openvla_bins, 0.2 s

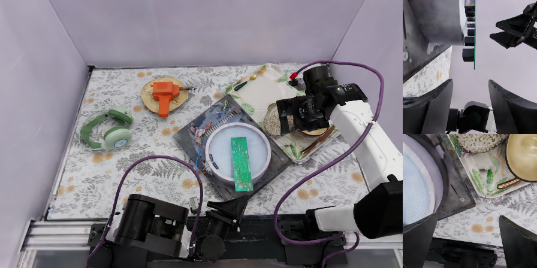R 299 -16 778, -5 12 99, 99 -14 6, 84. L 126 204 747, 44 -76 49, -9 -58 -81, 48. Camera 847, -2 -51 -86

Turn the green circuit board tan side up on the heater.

127 127 128 128 127 127 254 128 128 128 128 127 129 145
